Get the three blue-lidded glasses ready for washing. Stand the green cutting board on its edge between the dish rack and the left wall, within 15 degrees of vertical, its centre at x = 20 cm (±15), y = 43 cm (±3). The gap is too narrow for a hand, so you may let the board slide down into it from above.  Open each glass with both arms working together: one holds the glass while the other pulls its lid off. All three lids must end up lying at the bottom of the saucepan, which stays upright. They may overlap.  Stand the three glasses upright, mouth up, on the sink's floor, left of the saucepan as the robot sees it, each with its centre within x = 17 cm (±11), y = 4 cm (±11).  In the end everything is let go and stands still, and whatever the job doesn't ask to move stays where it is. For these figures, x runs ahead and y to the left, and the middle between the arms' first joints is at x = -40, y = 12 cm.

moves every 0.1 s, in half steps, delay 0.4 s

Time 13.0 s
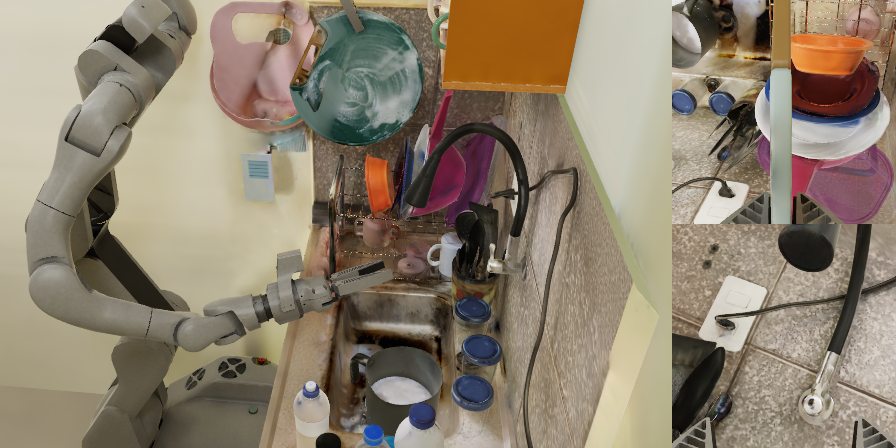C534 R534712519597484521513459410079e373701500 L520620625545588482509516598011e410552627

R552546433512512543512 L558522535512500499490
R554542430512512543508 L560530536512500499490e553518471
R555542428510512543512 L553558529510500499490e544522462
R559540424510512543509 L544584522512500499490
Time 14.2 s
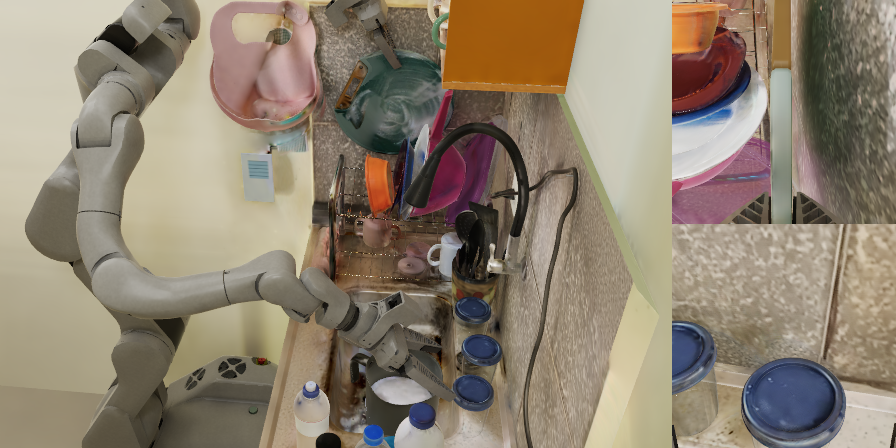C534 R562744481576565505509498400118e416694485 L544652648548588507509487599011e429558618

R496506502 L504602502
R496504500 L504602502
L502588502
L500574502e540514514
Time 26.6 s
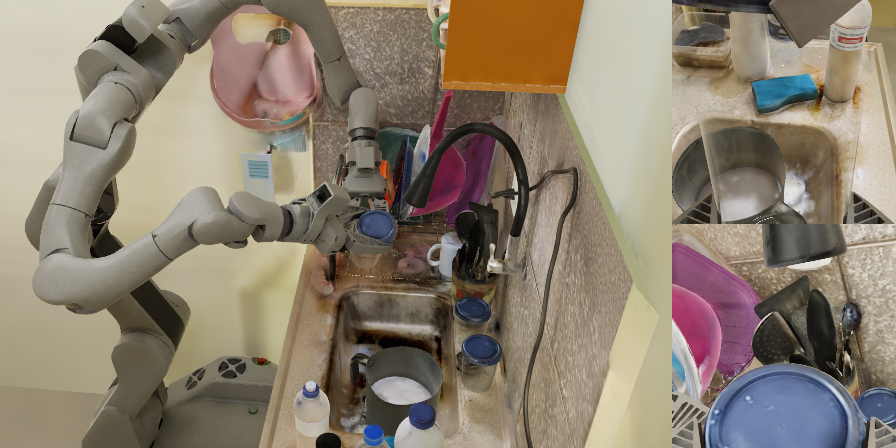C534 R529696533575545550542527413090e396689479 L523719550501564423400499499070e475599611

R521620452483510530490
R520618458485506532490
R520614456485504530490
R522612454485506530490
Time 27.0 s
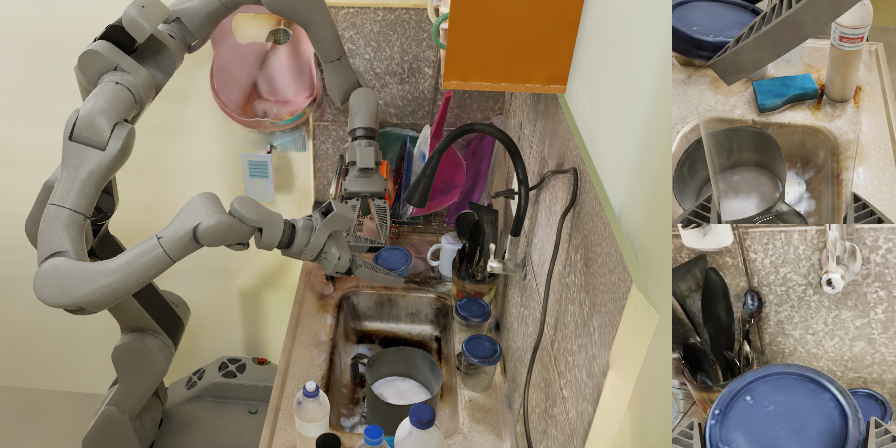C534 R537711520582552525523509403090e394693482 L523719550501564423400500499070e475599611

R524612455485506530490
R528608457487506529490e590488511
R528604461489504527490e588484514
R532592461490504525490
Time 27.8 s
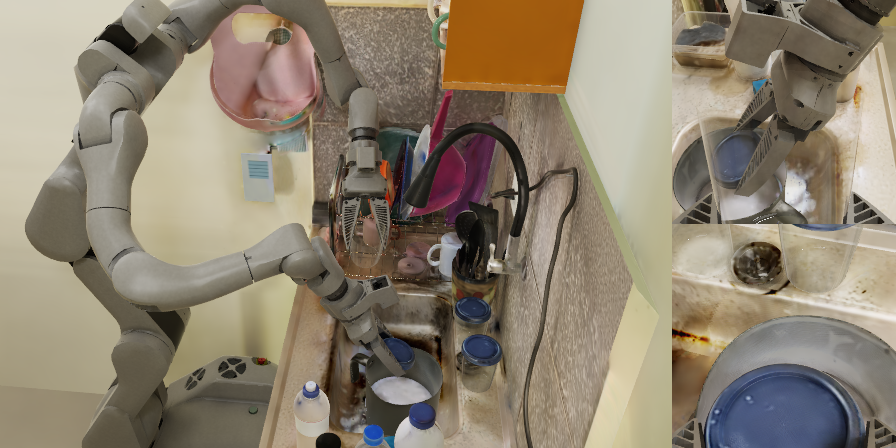C534 R539766510549587510516502401089e423692486 L523719550501564423400500499070e475599611

R537564484495502513490
R535552491497502506490
R524546496
R518538494
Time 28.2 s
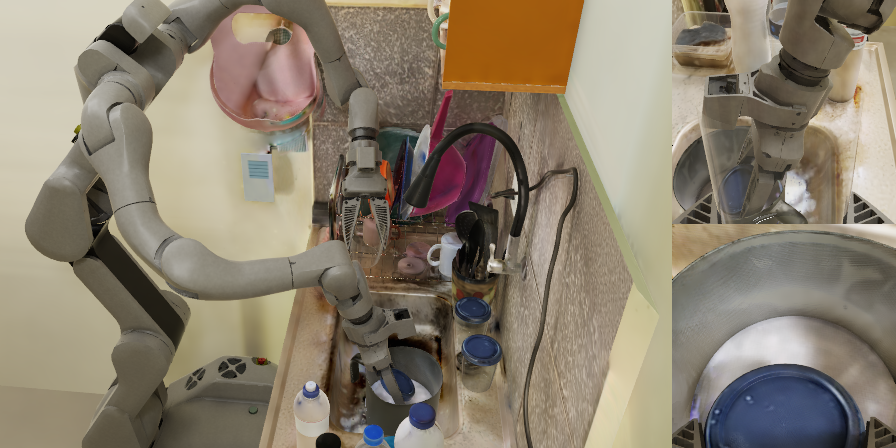C534 R541788509532595506516501401089e439690495 L523719550501564423400500499070e475599611

R511520493
R507504491
R505496489
R503498488
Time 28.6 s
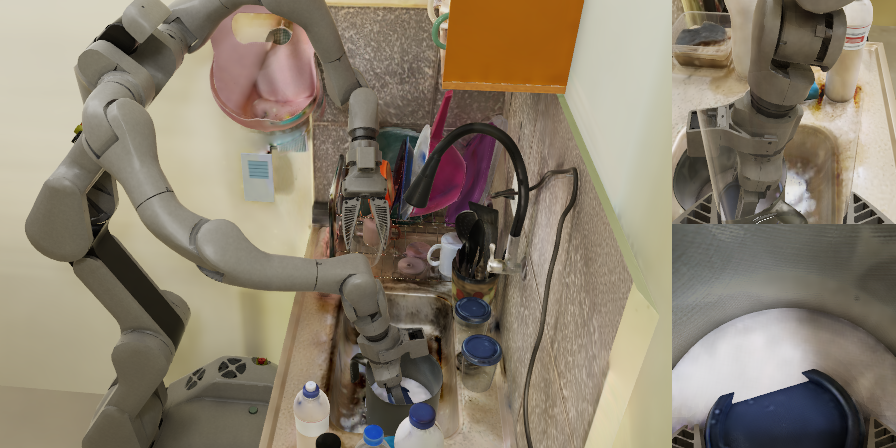C534 R545800509527596505515501401089e449688504 L523719550501564423400500499070e475599611

R503498488
R503498492
R501500494
hold
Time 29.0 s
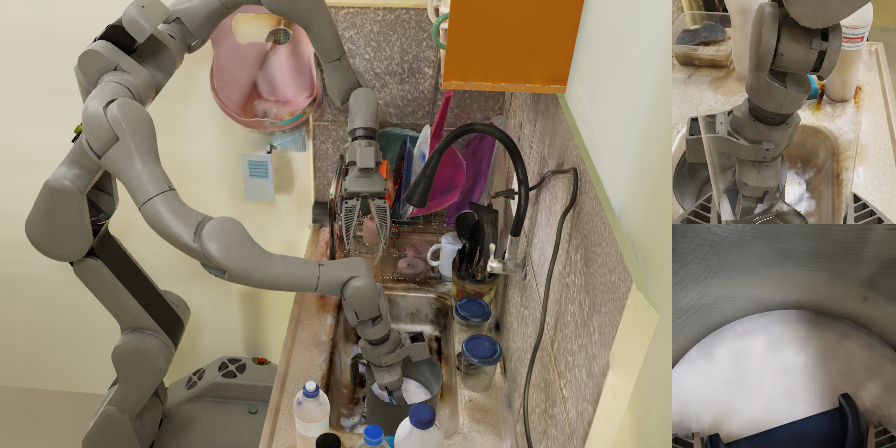C534 R546802509527596505515501401089e450688506 L523719550501564423400500499070e475599611

hold
hold
R500500500500500500514
R500500500500500500511
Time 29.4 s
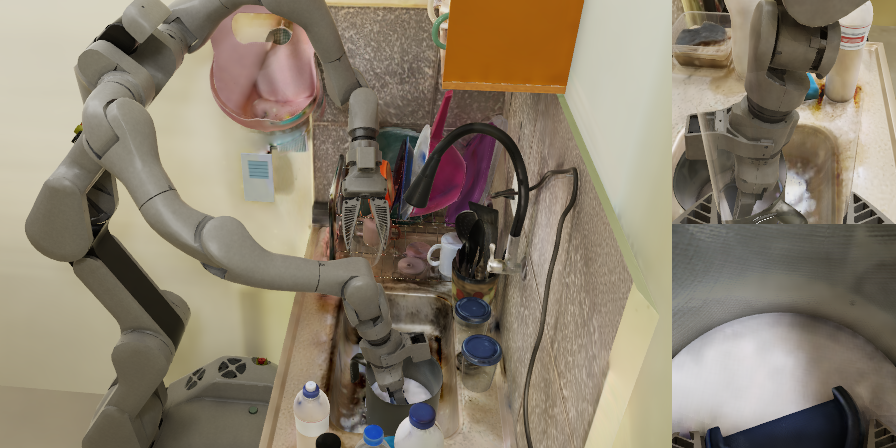C534 R546802508527596504515500401089e451688506 L523719550501564423400500499070e475599611

R500500500500500500510
hold
hold
hold
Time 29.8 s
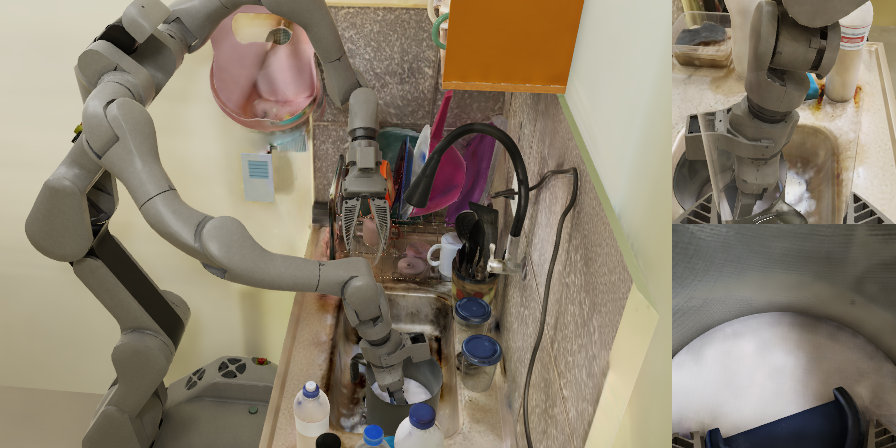C534 R546802508527596504515500401093e451688506 L523719550501564423400500499070e475599611

hold
R496472500500500496500
R494444499501500490500
R482424498503500488500
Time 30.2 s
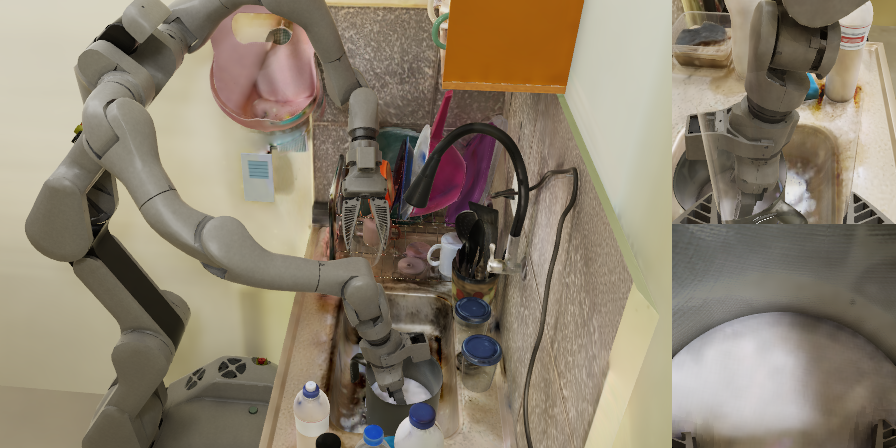C534 R546802508527596504515500401098e450688505 L523719550501564423400500499070e475599611

R473416495503500486500
R468402497504500483500
R460396500506500483500
R450394505510500481500
R445396509514502481500
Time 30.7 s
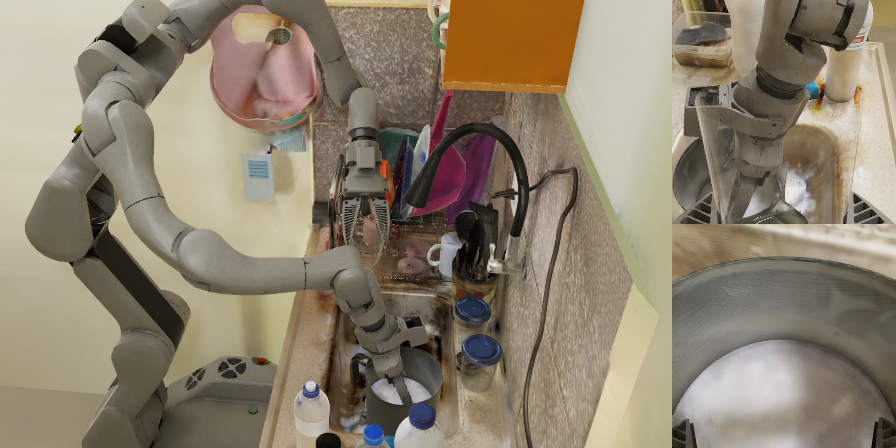C534 R547788508536593505514500401098e442689496 L523719550501564423400500499070e475599611

R437400514516502482500e393462428
R431404519519502484500e389450432
R435410516519502484505
R430424523521502486505
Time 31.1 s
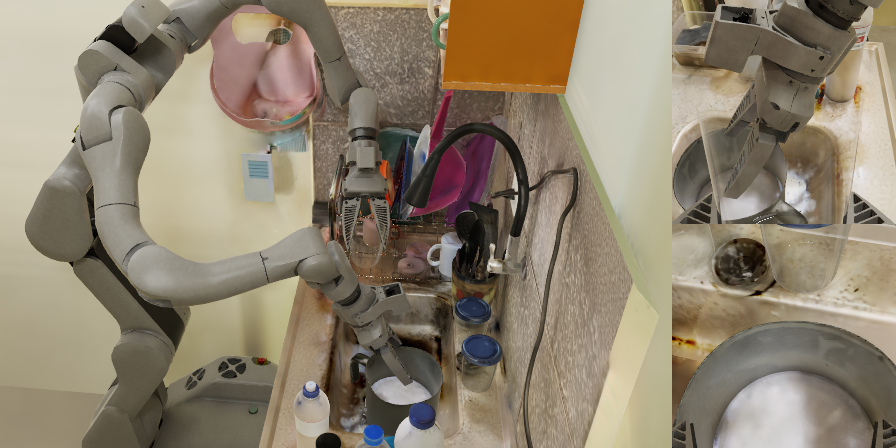C534 R542763509550586511514505401098e425688483 L523719550501564423400500499070e475599611

R426434529521502490505
R423442534521502492500e401508512
R423432540525502490500e401532532
R423422540527502487500
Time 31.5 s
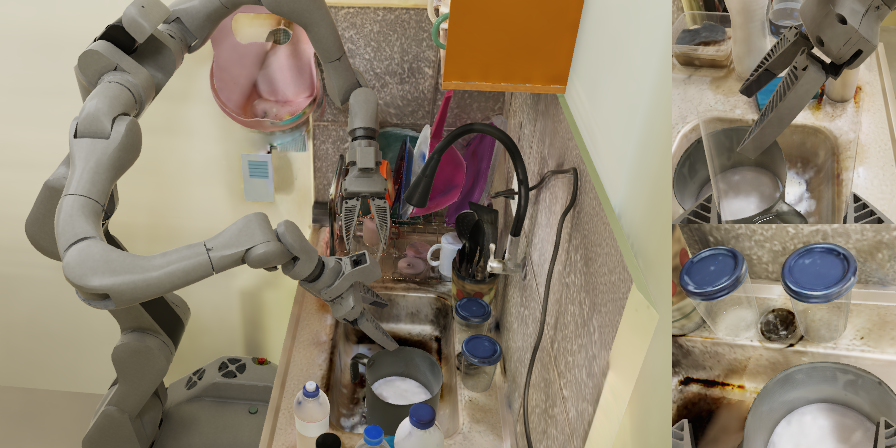C534 R534738512563574521513517402101e405680472 L523719550501564423400500499070e475599611

R428418543527500485505
R432414547527500483505
R453432571521494486510
R473452593515488488508
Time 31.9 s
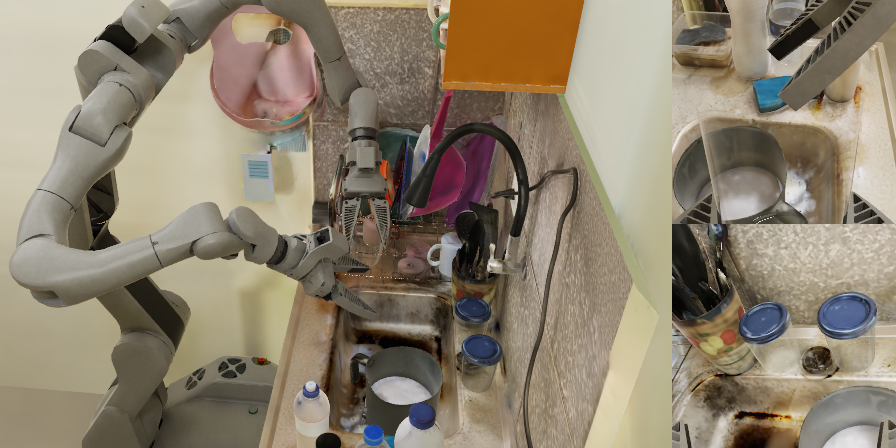C534 R523719516572562530514529405104e386681473 L523719550501564423400500499070e475599611

R503478596509486489509
R525500588503488492506
R542508562499492494500
R552512537
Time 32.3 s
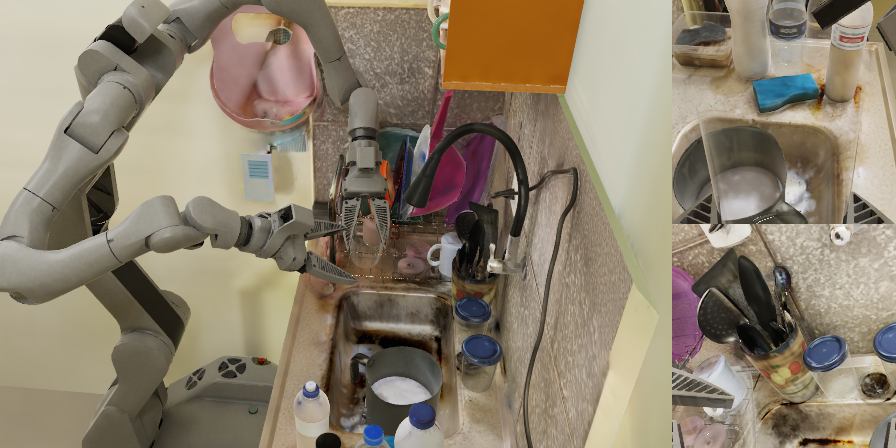C534 R513703527578549540520541411112e373686481 L523719550501564423400500499070e475599611

R550514519
R544508514
R527500505500502498460
R514494497500502498460
